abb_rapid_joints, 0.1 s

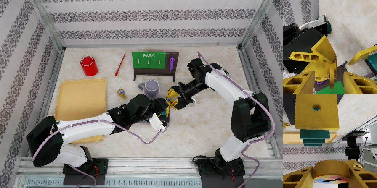R joints 19 96 73 -63 -52 98, 250 -82 167, -22 76 -61, -97 -23 5, 40. L joints -60 78 44 6 -1 95, 215 -52 185, 47 -75 -46, -16 44 -88, 34. Camera -185 17 963, 51 3 -86, 1 -100 -3
T_ROB_R: MoveAbsJ [18.7,96.1,72.8,-63.3,-52.5,97.7], vmax, fine, tool0;
T_ROB_R: g_MoveTo 39.6;
T_ROB_L: MoveAbsJ [-60.2,77.7,44.2,6.4,-1.2,94.7], vmax, fine, tool0;
T_ROB_L: g_MoveTo 34.1;

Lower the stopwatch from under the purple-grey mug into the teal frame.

T_ROB_R: MoveAbsJ [18.6,96.2,72.8,-63.4,-52.4,97.6], vmax, fine, tool0;
T_ROB_R: g_MoveTo 27.7;
T_ROB_L: MoveAbsJ [-60.3,77.5,44.3,5.7,-1.4,94.9], vmax, fine, tool0;
T_ROB_L: g_MoveTo 0.0;
